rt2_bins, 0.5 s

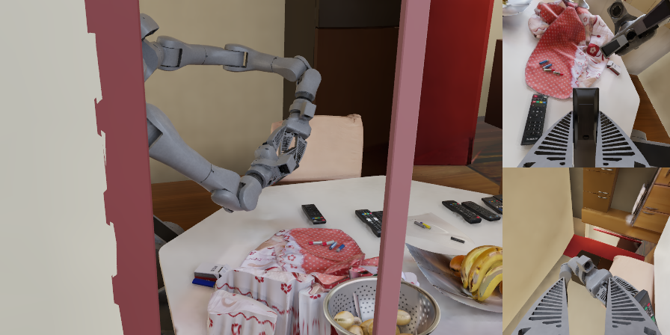R 491 -58 308, 35 90 26, 39 11 -92, 72. L 491 35 194, -18 -69 -70, -90 -18 41, 40. Camera 549 -1768 834, -10 93 -34, 99 10 0

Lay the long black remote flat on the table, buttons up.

0 128 128 128 128 128 128 98 145 130 168 82 165 166 255
